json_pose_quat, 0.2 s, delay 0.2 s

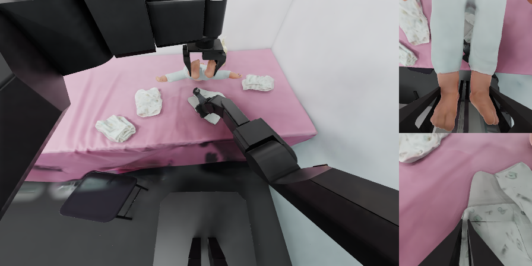R 681 27 26, 43 45 -78, 71 -71 -2, 9. L 624 12 301, -1 5 -100, 10 -99 -5, 81. Base. Camera 220 24 581, 49 0 -87, -1 -100 0
{"right": {"position": [0.681, 0.027, 0.026], "rotation": [0.134, -0.872, -0.359, -0.303], "gripper": 0.009}, "left": {"position": [0.624, 0.012, 0.301], "rotation": [0.027, -0.998, -0.052, 0.002], "gripper": 0.081}, "base": [0.000, 0.000, 0.000]}

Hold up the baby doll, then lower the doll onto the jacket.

{"right": {"position": [0.689, 0.047, 0.025], "rotation": [0.128, -0.876, -0.348, -0.307], "gripper": 0.000}, "left": {"gripper": 0.041}}
